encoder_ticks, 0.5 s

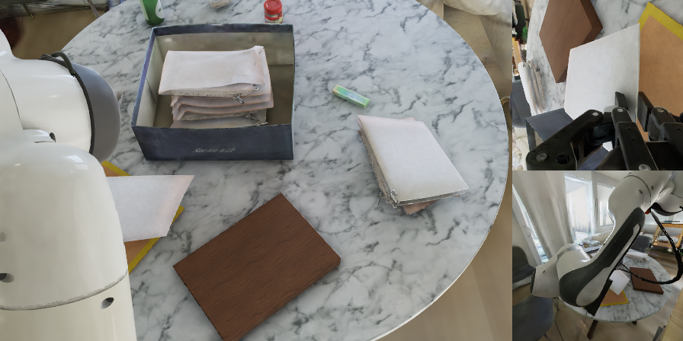R joints 4 46 48 -105 -56 77 79, 416 215 101, -4 -81 -58, 2 58 -81, 17. Camera -10 -192 869, 55 10 -83, 5 -99 -9
2096,2567,2594,856,1412,2921,2942,17

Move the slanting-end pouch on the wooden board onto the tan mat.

2239,2747,2514,1173,1430,2809,2945,0
